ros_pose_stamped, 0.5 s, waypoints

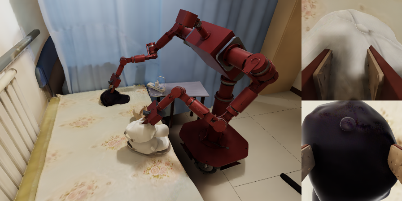R 615 -538 124, 50 3 -86, 5 -100 -1, 74. L 525 146 254, 64 -19 -74, -29 -96 -1, 26. Camera 767 945 988, -28 -78 -56, -94 34 0
right_pose: {position: {x: 0.6147, y: -0.5377, z: 0.1238}, orientation: {x: -0.965, y: -0.022, z: -0.260, w: 0.011}}
right_gripper: {position: 0.0740}
left_pose: {position: {x: 0.5249, y: 0.1461, z: 0.2540}, orientation: {x: 0.923, y: -0.137, z: 0.355, w: 0.050}}
left_gripper: {position: 0.0256}

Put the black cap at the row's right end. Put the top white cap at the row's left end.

right_pose: {position: {x: 0.6082, y: -0.5396, z: 0.1514}, orientation: {x: -0.966, y: -0.022, z: -0.258, w: 0.011}}
left_pose: {position: {x: 0.5360, y: 0.1688, z: 0.2720}, orientation: {x: 0.924, y: -0.133, z: 0.355, w: 0.048}}
left_gripper: {position: 0.0000}
